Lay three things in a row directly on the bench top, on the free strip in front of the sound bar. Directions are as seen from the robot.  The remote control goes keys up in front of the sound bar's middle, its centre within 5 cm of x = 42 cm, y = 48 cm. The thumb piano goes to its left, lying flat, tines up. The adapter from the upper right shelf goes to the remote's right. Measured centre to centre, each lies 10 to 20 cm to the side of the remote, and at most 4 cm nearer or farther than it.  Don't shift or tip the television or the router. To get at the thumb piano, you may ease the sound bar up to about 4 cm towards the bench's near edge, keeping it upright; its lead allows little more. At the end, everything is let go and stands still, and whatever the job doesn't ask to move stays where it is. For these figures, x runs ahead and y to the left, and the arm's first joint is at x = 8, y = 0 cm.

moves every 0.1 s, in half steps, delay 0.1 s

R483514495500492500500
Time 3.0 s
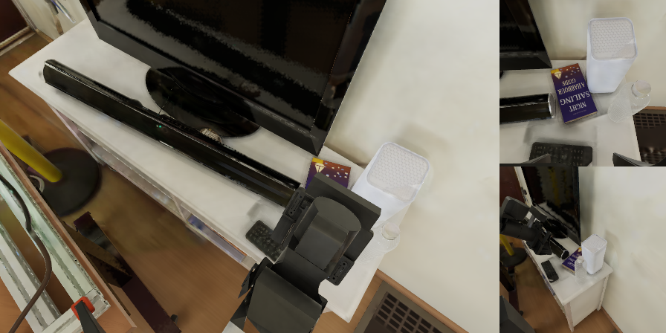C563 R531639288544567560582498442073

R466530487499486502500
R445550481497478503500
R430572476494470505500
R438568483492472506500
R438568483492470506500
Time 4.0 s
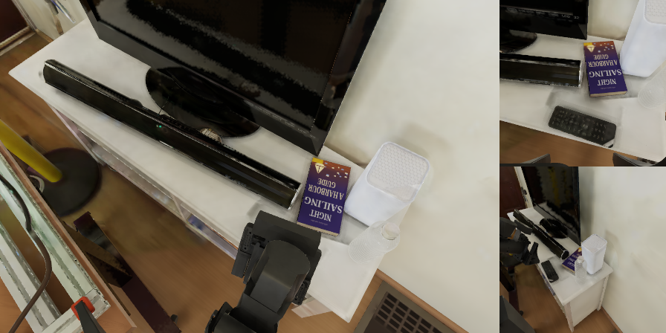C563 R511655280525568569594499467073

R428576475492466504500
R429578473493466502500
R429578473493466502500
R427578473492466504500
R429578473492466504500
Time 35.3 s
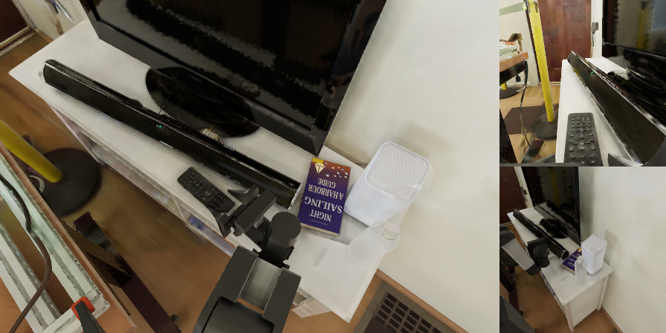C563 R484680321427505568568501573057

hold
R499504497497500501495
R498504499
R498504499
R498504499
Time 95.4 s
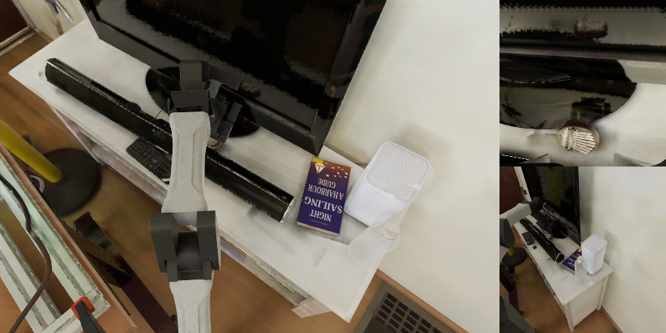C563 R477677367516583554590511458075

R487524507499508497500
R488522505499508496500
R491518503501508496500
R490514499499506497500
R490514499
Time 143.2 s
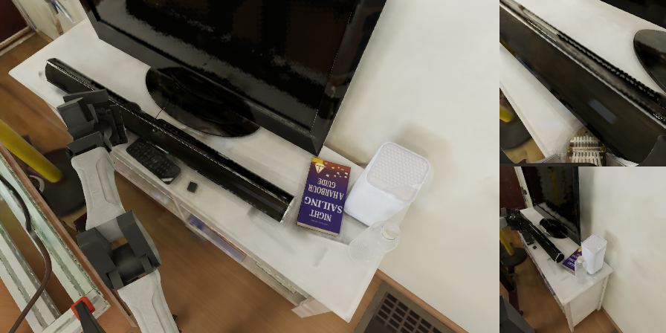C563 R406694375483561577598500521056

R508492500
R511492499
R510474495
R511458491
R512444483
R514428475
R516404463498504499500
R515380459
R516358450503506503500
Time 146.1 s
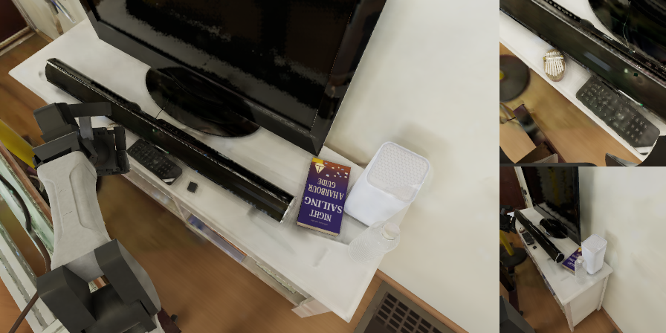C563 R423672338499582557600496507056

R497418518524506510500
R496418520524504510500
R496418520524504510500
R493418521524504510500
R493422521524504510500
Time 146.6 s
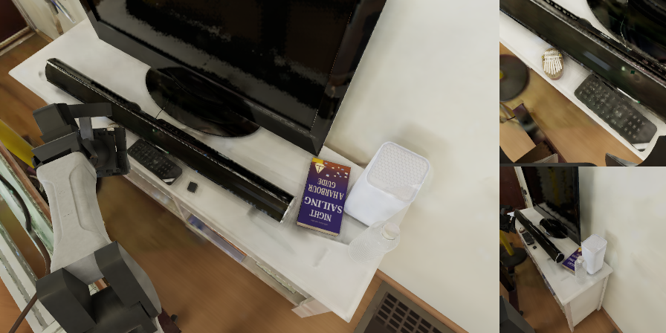C563 R424669337499581559600496506056

R492438518520504509500
R492462518515502507500
R493490515507502504500
R495506509
R496508505
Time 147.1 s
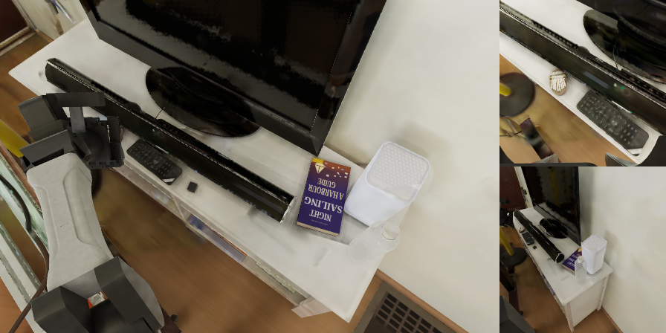C563 R423660339497575566600500504056

R497510503
R499510504
R499510504
R499510502
R499510502
R499508504
R499508502
R499508502
R500506500
hold
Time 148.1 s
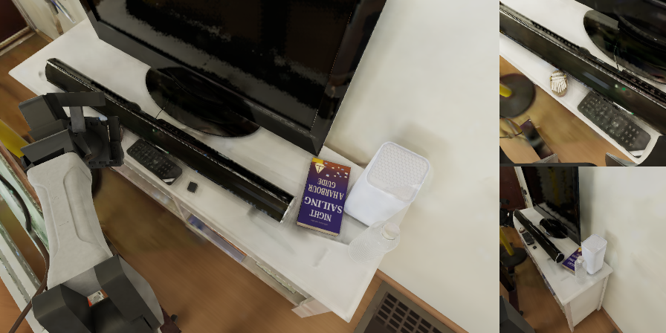C563 R423661340497575566600500504056

hold
hold
hold
hold
hold
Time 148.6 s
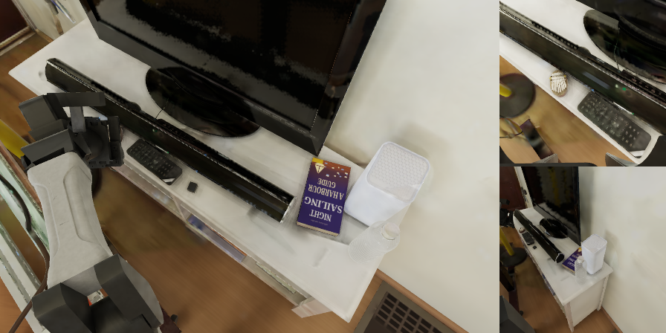C563 R423661340497575566600500504056

hold
hold
hold
hold
hold
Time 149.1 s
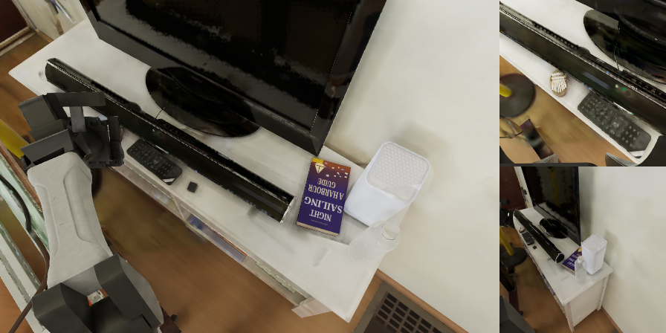C563 R423661340497575566600500504056

hold
hold
hold
hold
hold
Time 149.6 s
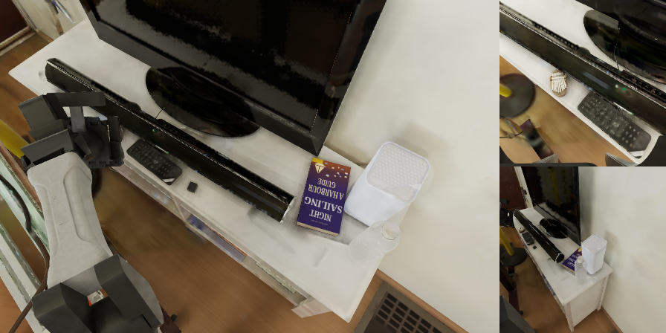C563 R423661340497575566600500504056

done
